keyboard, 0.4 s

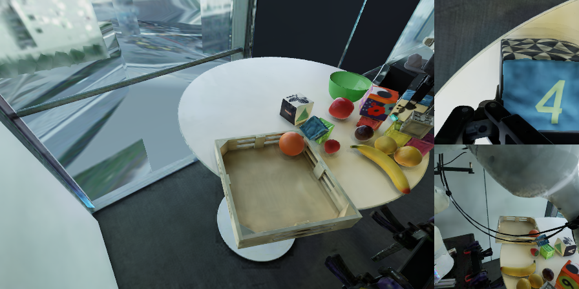R 691 430 627, 0 100 1, -70 1 -72, 71. Camera 498, 0 72 70, 100 0 0

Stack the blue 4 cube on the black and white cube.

> a35 r99 w1 e2 x40
